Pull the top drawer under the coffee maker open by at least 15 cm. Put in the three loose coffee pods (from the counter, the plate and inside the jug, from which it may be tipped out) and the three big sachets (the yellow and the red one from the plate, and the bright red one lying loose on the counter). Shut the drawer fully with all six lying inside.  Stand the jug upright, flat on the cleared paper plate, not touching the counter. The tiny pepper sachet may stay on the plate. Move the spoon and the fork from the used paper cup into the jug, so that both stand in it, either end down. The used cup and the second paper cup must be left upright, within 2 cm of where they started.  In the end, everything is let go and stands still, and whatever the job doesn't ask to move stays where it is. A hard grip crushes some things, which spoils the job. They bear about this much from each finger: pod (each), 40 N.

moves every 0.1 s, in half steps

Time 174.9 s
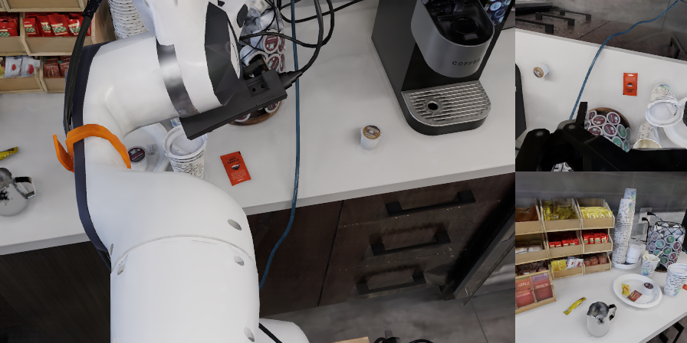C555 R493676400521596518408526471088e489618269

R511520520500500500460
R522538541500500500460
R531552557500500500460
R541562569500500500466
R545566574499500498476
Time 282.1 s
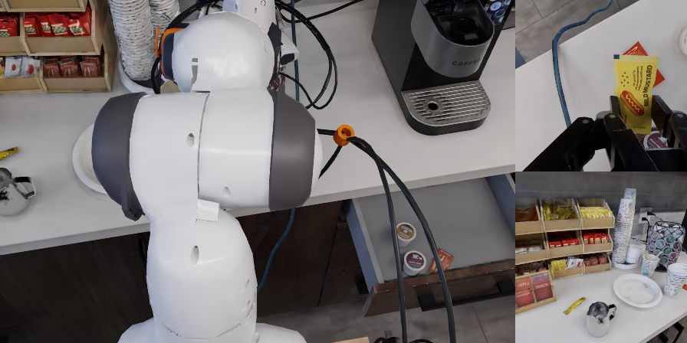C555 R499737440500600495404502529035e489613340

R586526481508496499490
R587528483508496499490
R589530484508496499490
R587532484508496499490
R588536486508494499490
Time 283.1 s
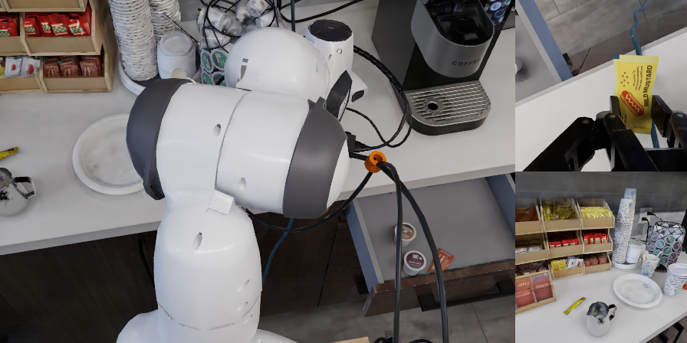C555 R530749429499600496403500523035e496615342

R596538492508496498490
R598536491507496496490
R599534493505496496490
R601532493505494496490
R602530497505494496490
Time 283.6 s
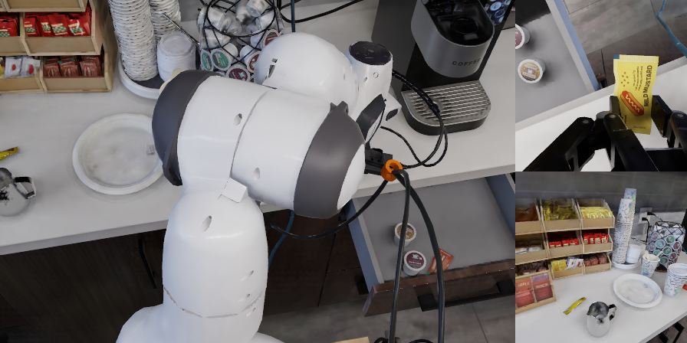C555 R546756423498600497402499520035e501617345

R604530498505496496490
R607532499505496496490
R607534499504496494490
R608536501504494494490
R608538501504494494490
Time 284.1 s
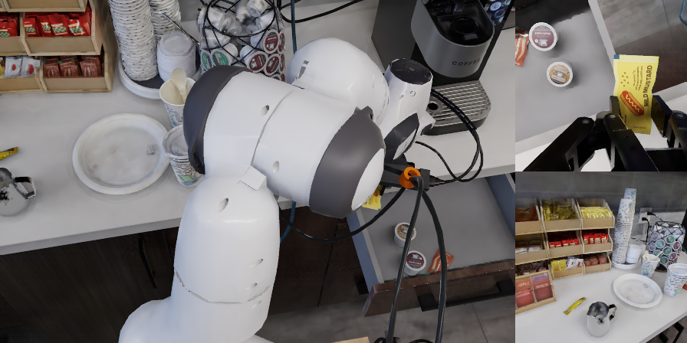C555 R562761419498600497402498518035e507621349

R609540500504494494490
R609542500504496494490
R609546500504496494490
R608550501504496494490
R606550502504494494490
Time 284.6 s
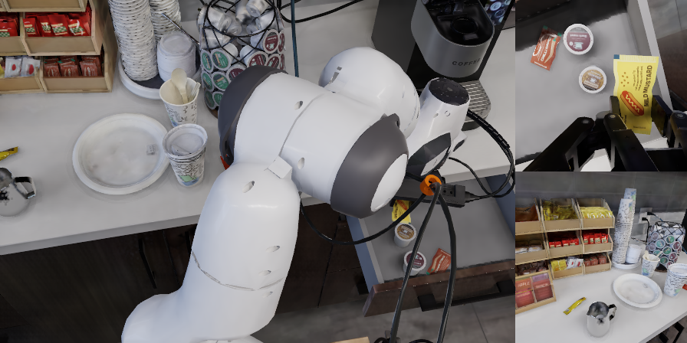C555 R578769414497600497401498515035e516627354

R604554504504494494490
R602556505504494494490
R603558507504496494490
R603560507504496494490
R603562507504496492490
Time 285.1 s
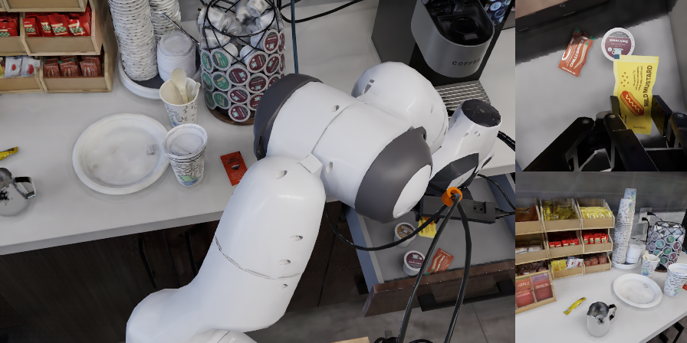C555 R593778411497600497401497512035e525636357

R603564507504494492490
R601566507504494494490
R603566507506494494490
R602566505504496494490
R602568505504496494490
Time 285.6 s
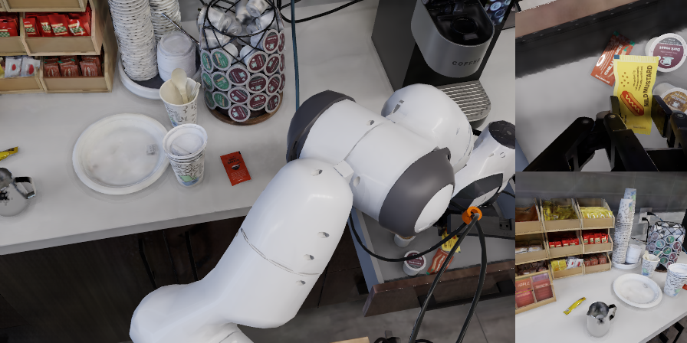C555 R608788407497600498400498509035e535647359

R601568505504498494490
R599568506504498494490
R598570504503498495490
R595570503
R587568503
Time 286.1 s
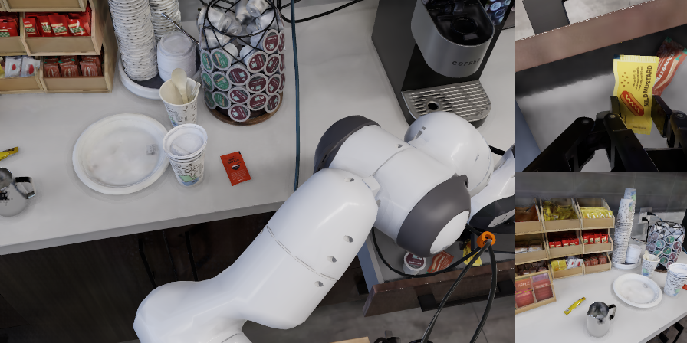C555 R622800404499600499400499509035e543660359

R572554508
R556550511
R542546514
R534544514
R530540514
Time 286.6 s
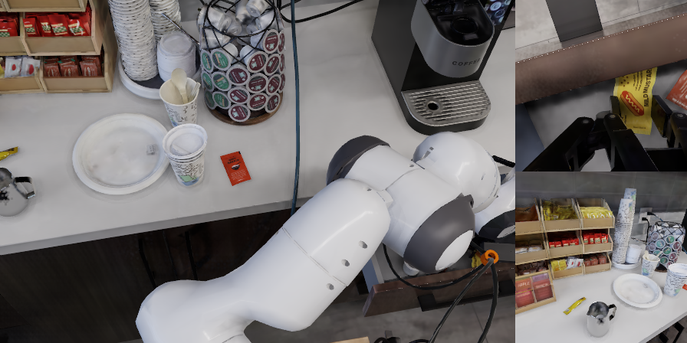C555 R628808404499600499400499509035e548670359

R529534512
R526528510
R526524508
R524522509
R524522509
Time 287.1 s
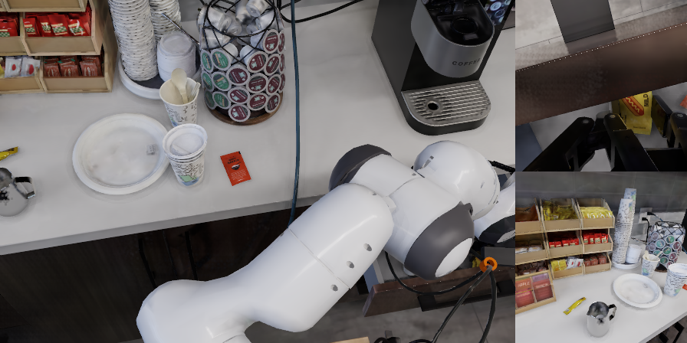C555 R630813404499600499400499509035e549676359

R521520508
R520516508
R518510509
R516506510
R515502508
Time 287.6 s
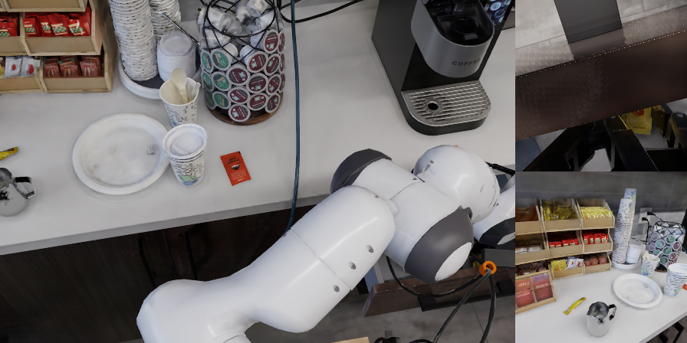C555 R631815404499600499400499509035e550678359

R513502508
R512502505
R508504504
R504504501
hold
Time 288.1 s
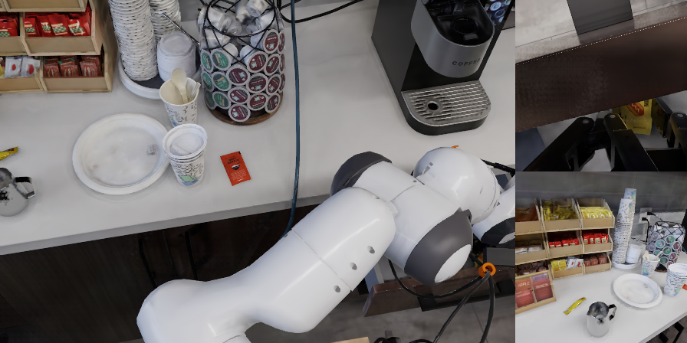C555 R633815405500600500400500508035e550680359

hold
hold
hold
hold
hold
hold
